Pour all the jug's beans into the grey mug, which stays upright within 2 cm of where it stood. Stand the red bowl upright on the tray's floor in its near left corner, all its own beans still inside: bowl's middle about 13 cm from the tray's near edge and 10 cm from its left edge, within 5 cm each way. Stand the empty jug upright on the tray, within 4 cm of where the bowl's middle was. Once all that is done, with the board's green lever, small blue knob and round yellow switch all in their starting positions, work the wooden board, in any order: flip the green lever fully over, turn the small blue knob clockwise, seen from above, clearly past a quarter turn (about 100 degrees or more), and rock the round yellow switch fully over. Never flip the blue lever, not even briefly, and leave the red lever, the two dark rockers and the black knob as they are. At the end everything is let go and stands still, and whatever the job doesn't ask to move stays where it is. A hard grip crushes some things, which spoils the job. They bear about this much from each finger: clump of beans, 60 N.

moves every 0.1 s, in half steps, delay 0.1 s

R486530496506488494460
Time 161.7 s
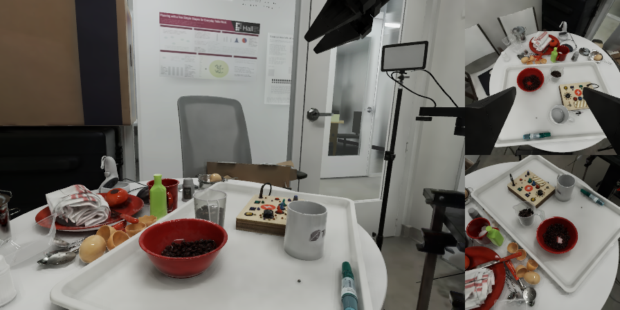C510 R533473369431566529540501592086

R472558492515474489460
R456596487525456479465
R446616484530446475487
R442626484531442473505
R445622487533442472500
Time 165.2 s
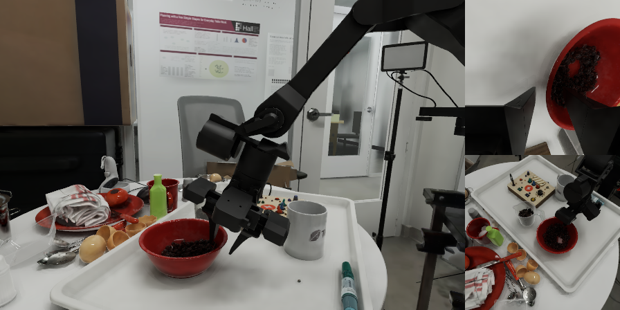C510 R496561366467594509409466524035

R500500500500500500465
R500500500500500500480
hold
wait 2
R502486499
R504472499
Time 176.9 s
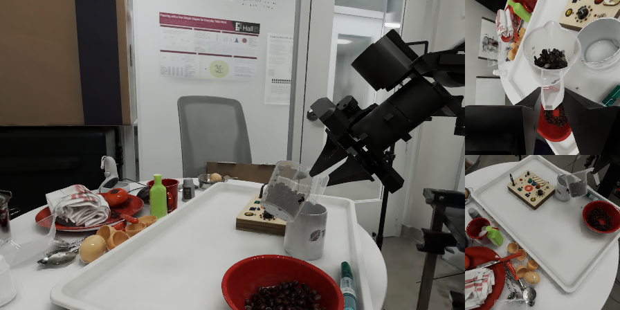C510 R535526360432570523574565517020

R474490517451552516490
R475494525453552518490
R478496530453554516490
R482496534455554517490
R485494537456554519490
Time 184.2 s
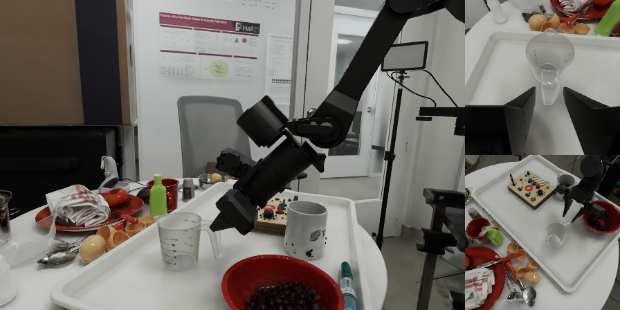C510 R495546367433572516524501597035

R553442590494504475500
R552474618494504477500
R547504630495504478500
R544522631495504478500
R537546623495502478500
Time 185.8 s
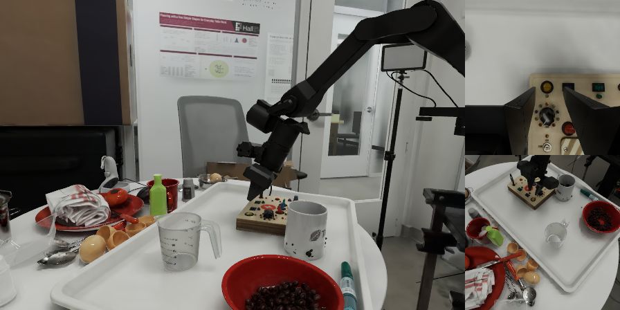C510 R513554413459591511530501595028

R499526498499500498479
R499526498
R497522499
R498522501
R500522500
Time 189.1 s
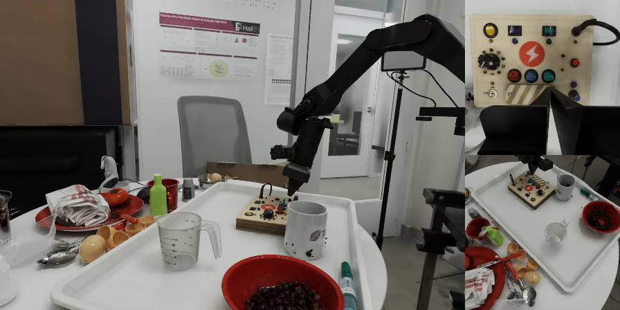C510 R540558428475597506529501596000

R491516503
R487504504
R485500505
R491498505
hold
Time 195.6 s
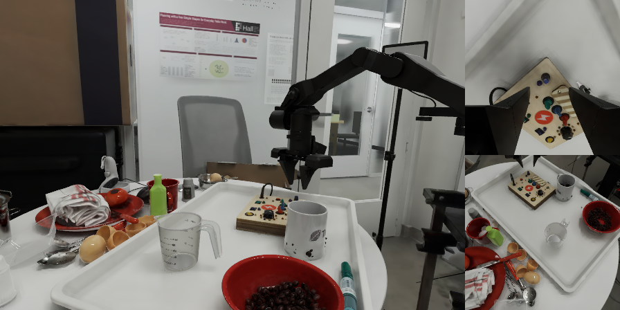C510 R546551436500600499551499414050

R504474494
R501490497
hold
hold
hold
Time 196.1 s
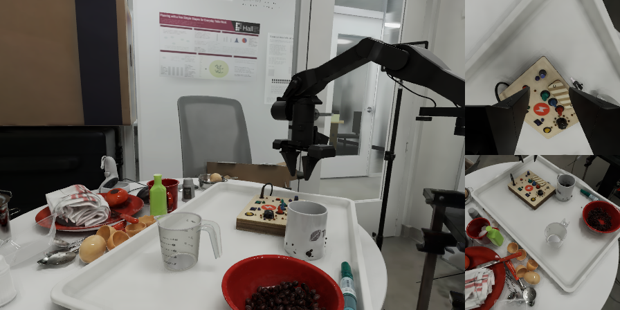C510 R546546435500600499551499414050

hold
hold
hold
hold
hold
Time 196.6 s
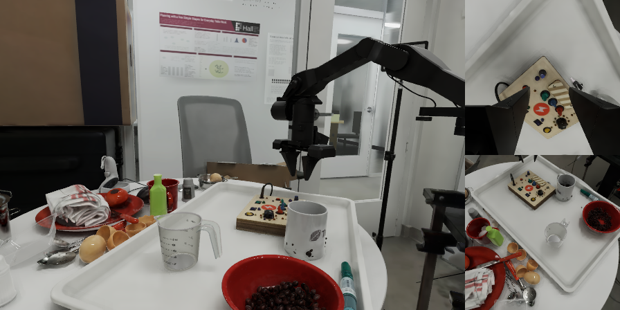C510 R546546435500600499551499414050

hold
hold
hold
hold
hold
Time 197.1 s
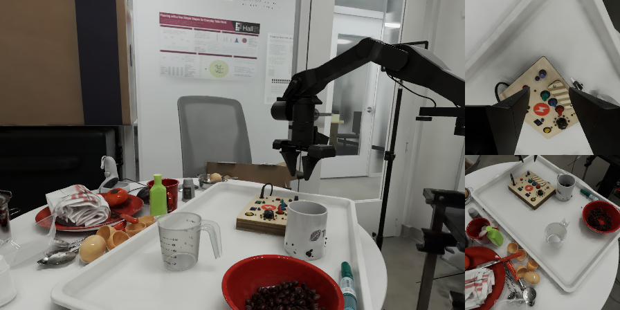C510 R546546435500600499551499414050

done
